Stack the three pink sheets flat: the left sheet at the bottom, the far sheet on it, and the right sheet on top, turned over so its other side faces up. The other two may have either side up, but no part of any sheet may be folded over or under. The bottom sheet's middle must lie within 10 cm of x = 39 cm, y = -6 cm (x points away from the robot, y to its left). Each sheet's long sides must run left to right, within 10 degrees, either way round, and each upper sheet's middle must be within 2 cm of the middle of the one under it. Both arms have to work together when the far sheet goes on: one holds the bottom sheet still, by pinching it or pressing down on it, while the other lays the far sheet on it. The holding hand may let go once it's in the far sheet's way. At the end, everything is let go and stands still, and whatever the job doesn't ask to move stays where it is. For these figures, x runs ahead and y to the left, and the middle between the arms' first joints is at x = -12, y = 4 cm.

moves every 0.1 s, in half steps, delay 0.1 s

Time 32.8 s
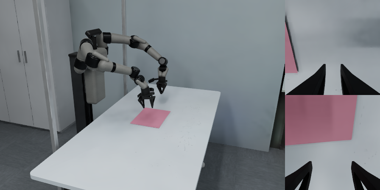C520 R511677657516599494593483466058e426592641 L539684749500600501533499594022e484585779

done
